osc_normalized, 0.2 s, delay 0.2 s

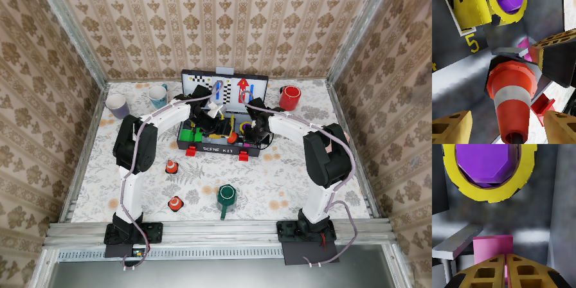R 349 -134 48, 21 16 -96, -12 -98 -19, 0. L 354 -22 94, -12 -68 -72, -32 -66 68, 54. Camera -159 8 901, 51 0 -86, -1 -100 -1

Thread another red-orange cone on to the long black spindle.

[0.000, 0.000, 0.000, 0.000, 0.000, 0.000, 0.99, -0.098, 0.073, 0.060, 0.082, 0.001, -0.038, -0.15]
